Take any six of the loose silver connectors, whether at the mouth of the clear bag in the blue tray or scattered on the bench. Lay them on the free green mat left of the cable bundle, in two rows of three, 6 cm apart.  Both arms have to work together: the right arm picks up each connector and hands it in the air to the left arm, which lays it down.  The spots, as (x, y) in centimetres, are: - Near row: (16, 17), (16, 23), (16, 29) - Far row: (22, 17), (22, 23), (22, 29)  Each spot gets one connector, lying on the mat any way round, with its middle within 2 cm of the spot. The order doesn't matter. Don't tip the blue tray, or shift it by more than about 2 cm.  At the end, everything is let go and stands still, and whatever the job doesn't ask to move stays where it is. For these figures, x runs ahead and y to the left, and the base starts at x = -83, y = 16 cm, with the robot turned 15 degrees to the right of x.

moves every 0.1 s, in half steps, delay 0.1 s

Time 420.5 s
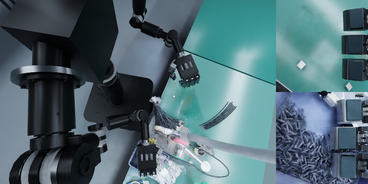C571 R518730217499599513559490580012e446668257 L569705338502599512582505444031e497671434 E500550

hold
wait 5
R500498500
R498494500
R498484500
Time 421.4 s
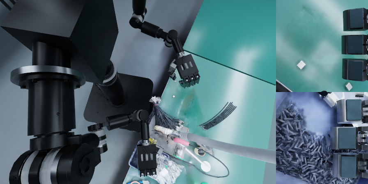C571 R517730217498599513559490581012e446668257 L569705338502599512582505444031e497671434 E500550

R498476500
R504470501
R507468503
R508474507
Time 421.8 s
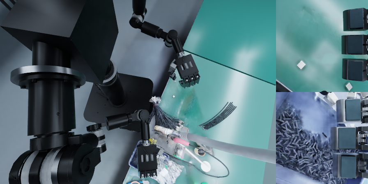C571 R518725216498599513559491580012e445668257 L569705338502599512582505444031e497671434 E500550

R508480507
R503490503
hold
hold
